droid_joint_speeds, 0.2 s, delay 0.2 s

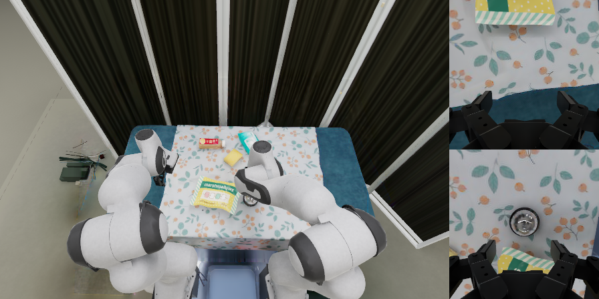R joints 6 -14 17 -153 5 139 61, 379 -96 174, 1 -1 -100, -100 -5 -1, 73. L joints -1 -16 15 -152 0 134 68, 394 328 189, -1 -7 -100, -98 19 0, 85. Camera -155 23 1248, 56 3 -83, 5 -100 0

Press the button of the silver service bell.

[0.00, 0.00, 0.00, -0.01, 0.00, 0.00, 0.02, 0.00, 0.00, 0.00, 0.00, 0.00, 0.00, 0.00, 0.00, 0.00]
